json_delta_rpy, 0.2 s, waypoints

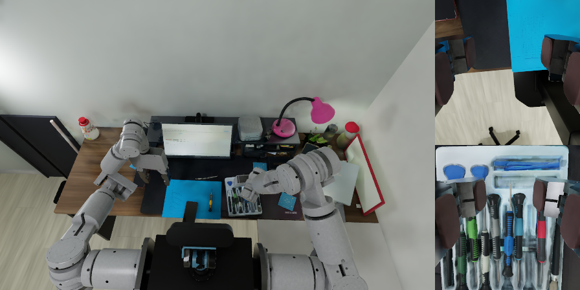R 507 -185 47, 33 4 -94, 8 -100 -2, 68. L 439 270 207, 0 0 -100, -13 -99 0, 94. Camera -104 -39 1334, 57 1 -82, 3 -100 1

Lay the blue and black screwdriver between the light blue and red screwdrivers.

{"right": {"position": {"x": -0.2, "y": 0.2, "z": -0.1}, "rotation": {"roll": 0.0, "pitch": 0.0, "yaw": -0.1}}, "left": {"position": {"x": -0.1, "y": 0.0, "z": 0.0}, "rotation": {"roll": 0.1, "pitch": 0.0, "yaw": 0.0}, "grip": 0.95}}
